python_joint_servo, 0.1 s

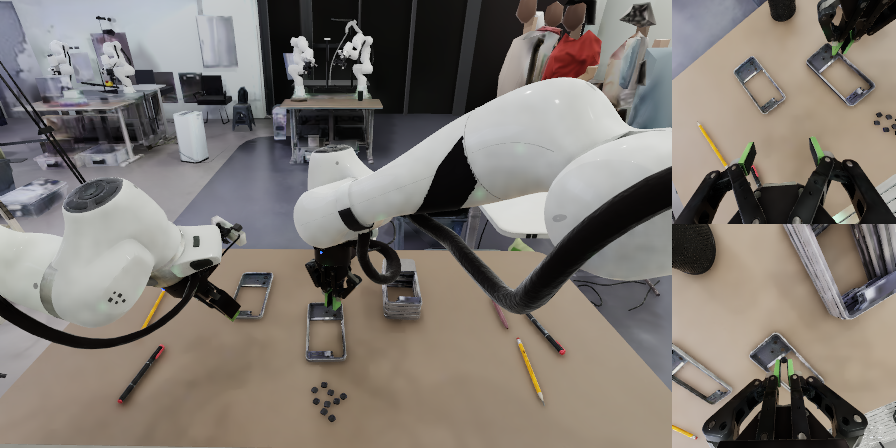R joints 31 31 7 -91 -5 123 76, 555 6 52, 0 0 -100, -58 -82 0, 9. L joints -20 -17 0 -158 0 171 13, 468 226 110, 45 -18 -87, -52 -85 -9, 81. Camera -104 -9 585, 89 1 -46, 1 -100 0
right.servo_j([0.534, 0.545, 0.128, -1.587, -0.080, 2.143, 1.329])
right.gripper.move(0.009)
left.servo_j([-0.357, -0.290, -0.003, -2.756, 0.005, 2.990, 0.223])
left.gripper.move(0.081)

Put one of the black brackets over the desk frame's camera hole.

right.servo_j([0.536, 0.574, 0.122, -1.553, -0.083, 2.139, 1.325])
right.gripper.move(0.000)
